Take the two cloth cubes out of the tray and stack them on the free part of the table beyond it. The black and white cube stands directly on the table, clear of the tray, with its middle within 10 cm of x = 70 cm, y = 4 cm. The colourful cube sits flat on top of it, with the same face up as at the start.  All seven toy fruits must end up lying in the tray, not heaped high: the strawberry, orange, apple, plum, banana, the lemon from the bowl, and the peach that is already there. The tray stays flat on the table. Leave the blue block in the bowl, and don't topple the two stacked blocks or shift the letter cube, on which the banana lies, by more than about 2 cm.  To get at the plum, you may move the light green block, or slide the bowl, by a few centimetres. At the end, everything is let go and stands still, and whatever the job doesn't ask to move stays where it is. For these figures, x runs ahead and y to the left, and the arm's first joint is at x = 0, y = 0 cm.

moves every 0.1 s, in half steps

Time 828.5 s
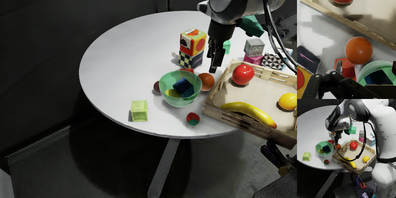C545 R546613399490600500489499401089e601474322

R497508510
R497506506
R498502502
hold
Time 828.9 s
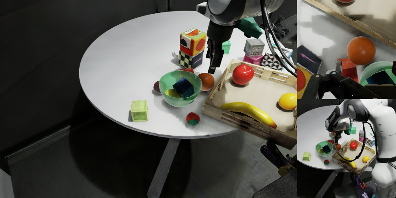C545 R546615400490600501489499401089e600475323

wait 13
R494520503500500502500
R485542507
R483564507500500504500
R483582507
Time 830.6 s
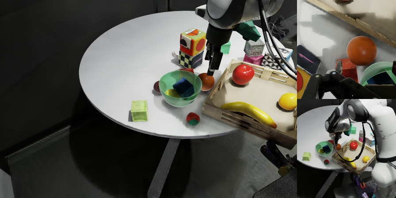C545 R545618400490599501489500401089e599476324

R483584509
R483580513
R483568513
R483560513
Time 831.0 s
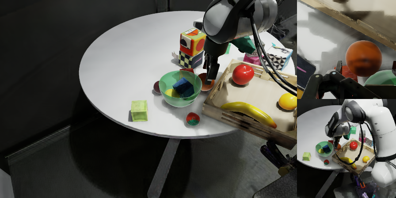C545 R544628400490599501488500401089e596482328

R485550513
R485546511
R487540511
R487538509
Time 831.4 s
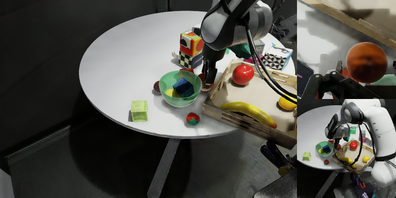C545 R543632400490599501488500401089e595485330

R489534509
R489532509
R498524504498498500500
R502516498
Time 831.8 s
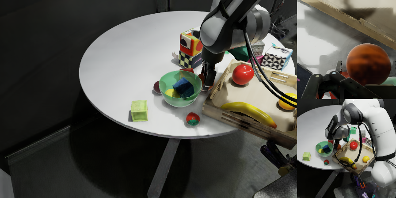C545 R543634400490599501488500401089e594487331

R502512498
R502510498
R502510498
R502510498
R502510498
R502510498
R502510498
R502510498
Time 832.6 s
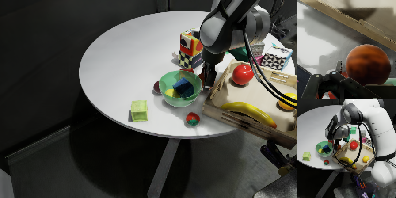C545 R544635400490599501489499401089e594487331

R502508500
R500504502
hold
R496498504
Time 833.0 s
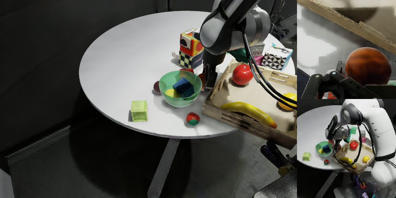C545 R544636400490599500489499401089e594487332

R496498504
R496498502
hold
hold
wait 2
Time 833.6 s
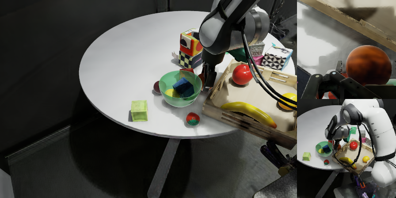C545 R544636400490599501489499401089e593487331

R500502500500502500460
R500500500500502500460
R500500500500500500460
R500500500500500500460
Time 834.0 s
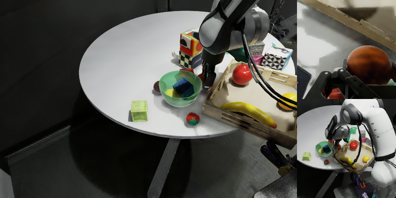C545 R544636400490599501489499401070e593487331

R500500498500500498460
R500500498500500498460
R500500498500500500460
hold
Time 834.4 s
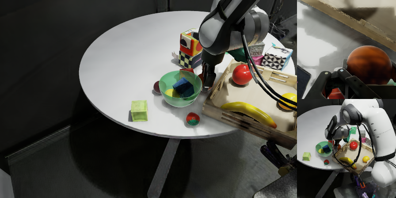C545 R543636400490600501489500401070e593487331

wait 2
R510478495498502498490
R519456492498502496490
R527416490
R531380489
R540368477498528498490
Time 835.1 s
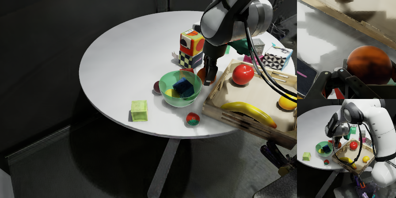C545 R545628402491600501487499401070e595483328

R549368464494556497490
R561396451494578495490
R567420444493588493490
R567450442495592493490
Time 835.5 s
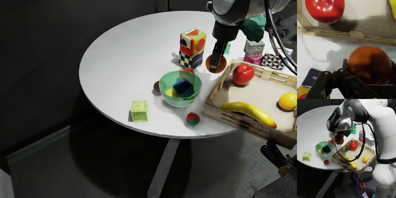C545 R552614399493600501450498413070e600473319

R567470444496594496490
R567488444496596496490
R567498448498596496490
R567520452498596496490
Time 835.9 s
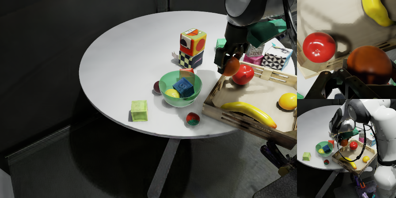C545 R560613393497600501418498443070e601469314

R564540455501596494490
R554564461500572498490
R541582467500548500490
R521586488502526502490
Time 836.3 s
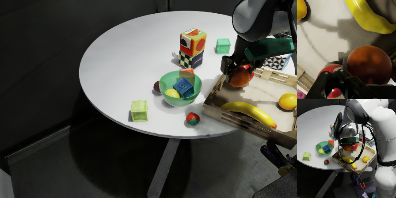C545 R569622386499600499402499481070e599471315

R503584506502514502490
R497566514502506502490
R492552517
R492536517
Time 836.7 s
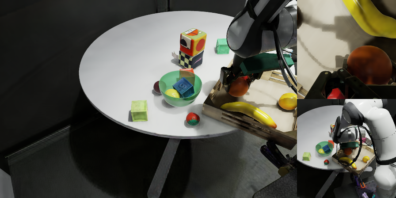C545 R570632386500600499401500486070e594476319

R493528513
R497512506
R502500498502496500490
R502496498
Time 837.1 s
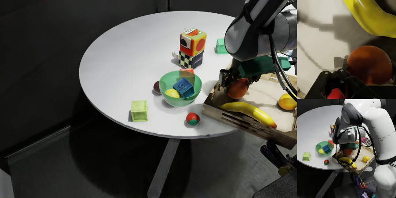C545 R570634387500600499401500486070e593478321

R502496498
R502496498
R502496498
R504496498
R504496498
R504496498
R504496498
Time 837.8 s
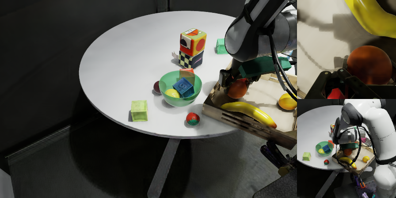C545 R570634387500600500401500485070e593478321

R504496498
R502496498
R502496498
R500496498
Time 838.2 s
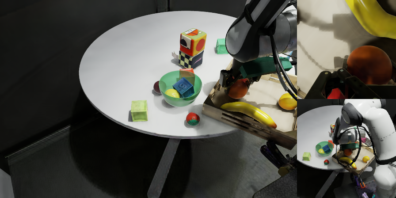C545 R571634386500600500401500485070e593478321

R500496500
hold
hold
R500498500500500500514
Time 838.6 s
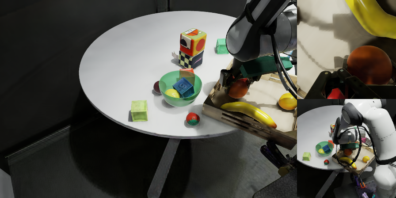C545 R570634386500600500401500485070e594477320

R500500500500502500513
R500500500500502500513
R500500500500502500506
hold
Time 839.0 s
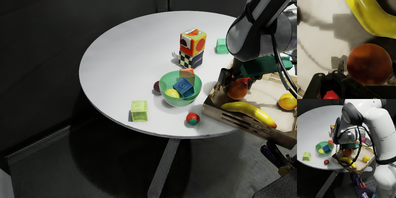C545 R571634386500600500401500485083e594477320

hold
hold
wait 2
R503478494
R507454489498502498500
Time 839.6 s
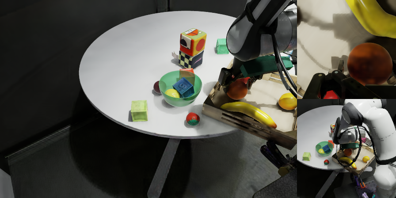C545 R571633386500600500401500485083e594477320

R501416488500486500500
R493384485498470502500
R471370483497446508500
R457368482499426512500
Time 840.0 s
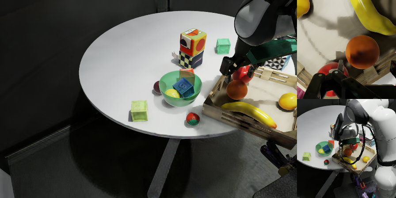C545 R568619387499600502405500469083e600469313

R435390490499410512500
R418412497501404510500
R406452500501402510500
R397482507501402510500
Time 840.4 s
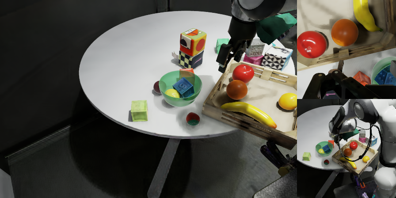C545 R556605385492600502430496429083e607463308

R397504509501400510500
R397516511501400510500
R393526511499400510500
R388532512499402510500
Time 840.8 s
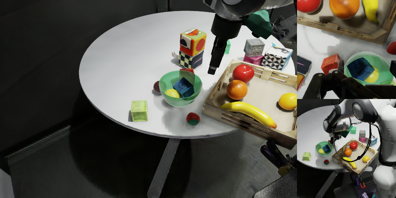C545 R542604385487599500473496404083e605465311

R382540514499400510500
R380546516501400508500
R384548514501414508500
R392548515499426508500
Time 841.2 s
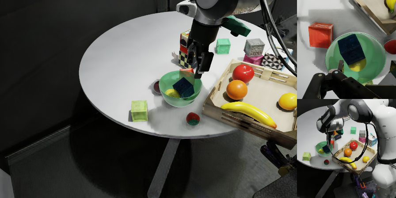C545 R526607384484599496520499402083e599471317

R410544514497444506500
R425540513498458504500
R453530512498476504500
R475522508496488504500
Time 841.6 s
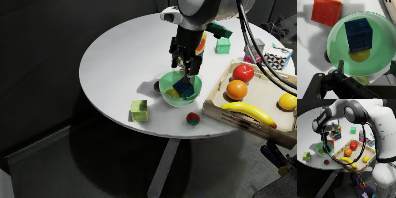C545 R517610384483598494538501407083e595476320

R490516505496492504500
R493512505496494504500
R492512505496496504500
R490512503496496504500
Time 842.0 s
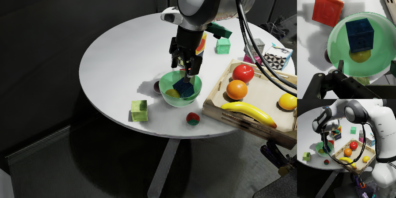C545 R517611385483598494539501408083e595477321

R488512503496496504500
R488512501496496502500
R490512503
R492510503
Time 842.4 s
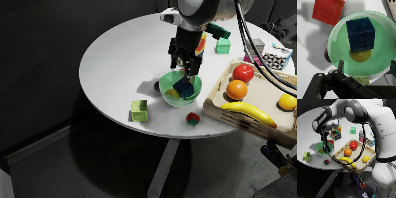C545 R517611385483598493540501408083e595477322

R494508501
R496502500
hold
hold
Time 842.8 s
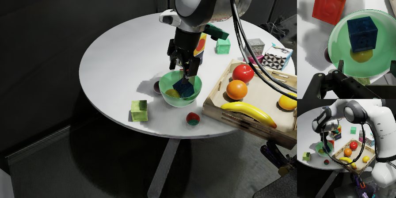C545 R516613385482598492540499408083e595479323

hold
hold
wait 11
R496520496500500502484
R490544495500500504484
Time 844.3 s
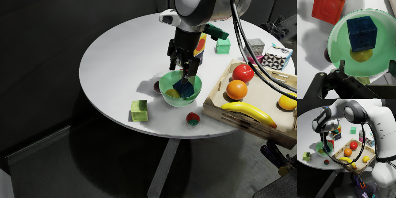C545 R516613385482598491540499408075e595479323

R482564494500500504488
R476580502
R473584508
R473580512
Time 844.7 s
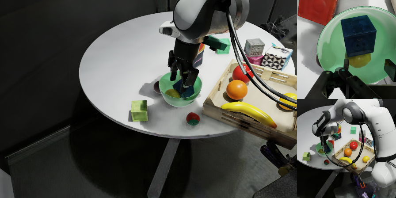C545 R515620382482598490540497409067e593482325

R472568518506500505500
R472560520506500505500
R474552520506500503500
R477548516
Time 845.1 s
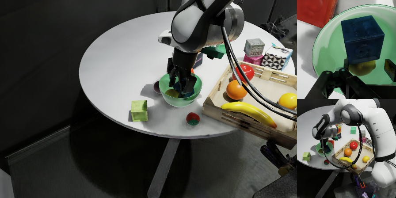C545 R514627382482598490540498409067e590486327

R478544516
R478542518506502503500
R480538518506502503500
R480536518
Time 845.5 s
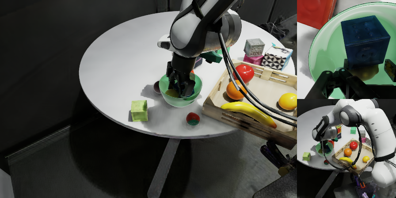C545 R514631382482598490540498408067e589489329

R487526513
R495518510504500500500
R495514510
R495514510
R495514510
R495514510
R495514510
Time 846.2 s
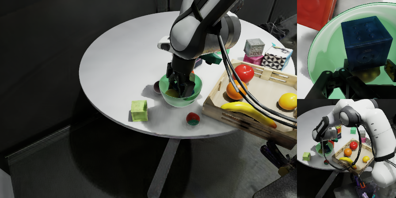C545 R514632382482598490540498408067e588490329

R495512508
R493508507
R495504506
R495502506
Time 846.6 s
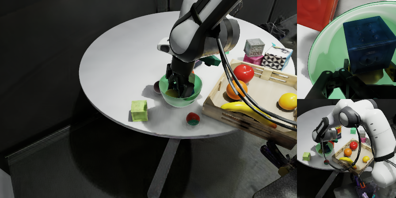C545 R513634383482598491540499408067e588491329

hold
hold
hold
hold
hold
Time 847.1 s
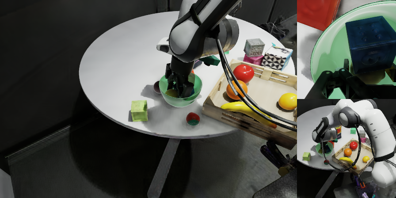C545 R513634383482598492541500409067e588491329

R502498498498502500460
R502498498498502500460
R502498498498502500460
R502498498498502500460
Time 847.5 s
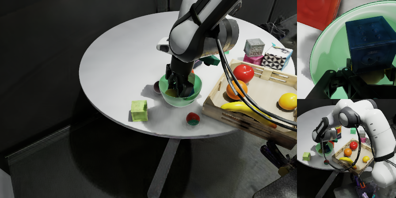C545 R513634383482598492541500409059e588491329

R502498498498502500460
R502498498498500500460
hold
hold
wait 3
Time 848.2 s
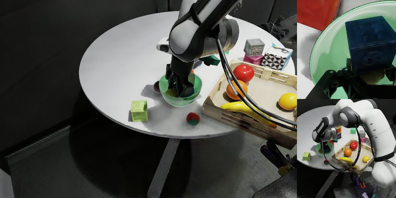C545 R513634383482598492540500408059e588491330

hold
hold
hold
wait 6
R507476493500500498490
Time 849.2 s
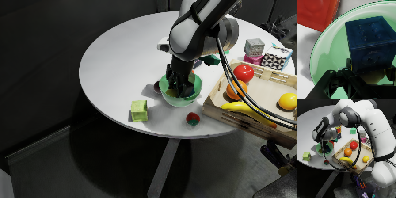C545 R513634383482598491540499408059e588490329

R515454489
R517412487502500496490
R519376488
R535344489
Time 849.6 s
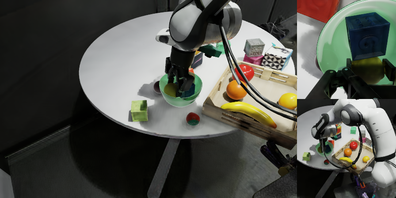C545 R513623383482598490541499409059e591485326

R551324492502500496490
R591336494500498498490
R623356493500496502490
R661404496500492502490
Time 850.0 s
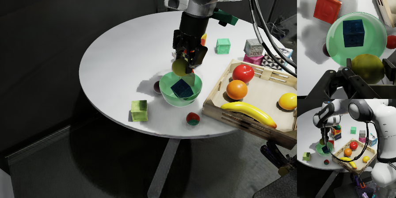C545 R523600384483598490544498410059e602471318

R681444498500490502490
R685482500502488502490
R680504504504488504490
R676520506504488504490
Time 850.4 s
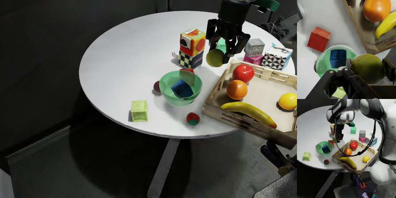C545 R551596386484598488550497413059e614463313

R672528509506486505490
R667542517506486505490
R663552520506488505490
R659560524506488505490
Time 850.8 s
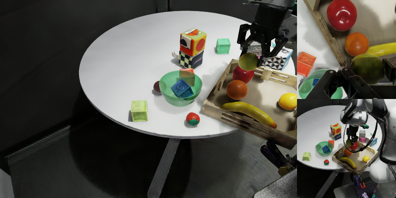C545 R578603387485598486557497418059e620462313

R656564526508488503490
R648576529508490503490
R642588533508492503490
R605602535506494503490
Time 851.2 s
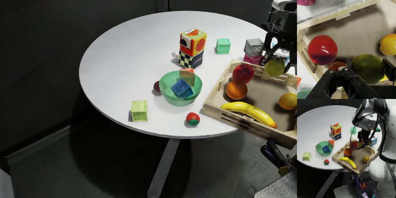C545 R601613389485598485562498421059e625464319

R575610539506496503490
R535604535506498503490
R509596533506500503490
R495576530506502503490
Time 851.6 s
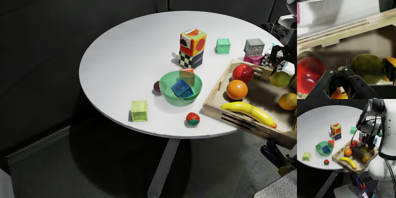C545 R609627390484598485563498422059e625470329

R493562530506502501490
R498546528508502501490
R500536528508502501490
R504520518506504499490
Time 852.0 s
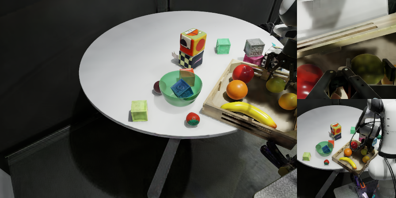C545 R608633391484598485564498423059e624474334

R507508511504504498490
R507502513504504498490
R507500513506504499490
R507500513506504499490
R507500513506504499490
R507502513506504499490
R507500513506504499490
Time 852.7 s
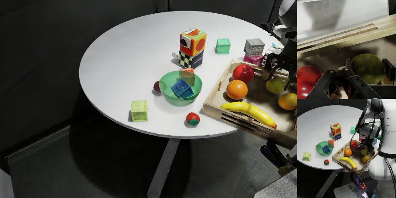C545 R608633391484598485563499423059e624475334

R505502510
R505502507
R504502502
hold
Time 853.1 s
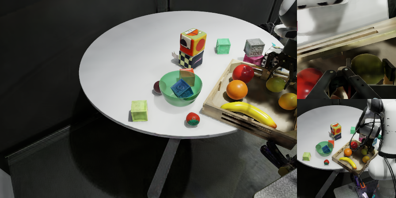C545 R609633392484598487562500421059e624475334

hold
hold
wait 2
R498500500500498500514
R500500500500498500514
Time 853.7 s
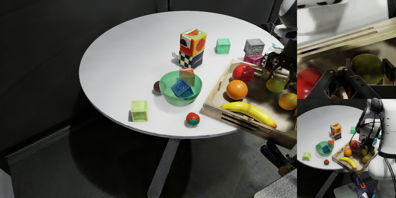C545 R609633392484598487562500422062e624475334

R500500500500500500514
R500500500500500500506
hold
hold
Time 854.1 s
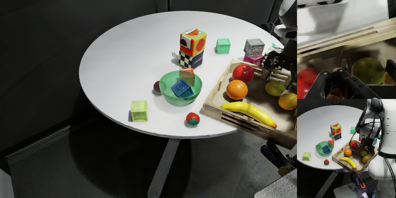C545 R609633392485598487562500422072e624475334

hold
hold
hold
hold
R505478494498500498500
